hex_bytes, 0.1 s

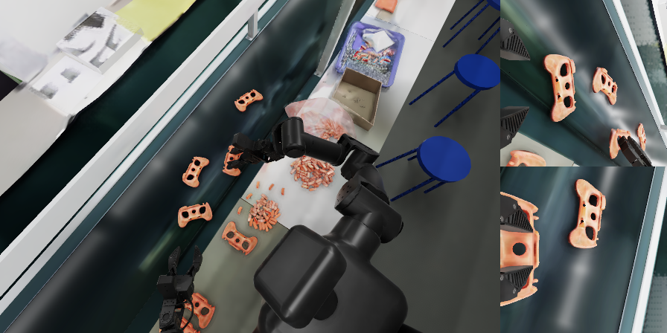R -81 949 385, -63 76 14, 21 0 98, 43. L -237 935 6, -5 59 81, 100 0 7, 59. Camera 1018, 0 94 34, 100 0 0

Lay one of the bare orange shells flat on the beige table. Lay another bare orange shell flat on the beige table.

7F780A8007FA7F87FABD887982289485A80E7C971C
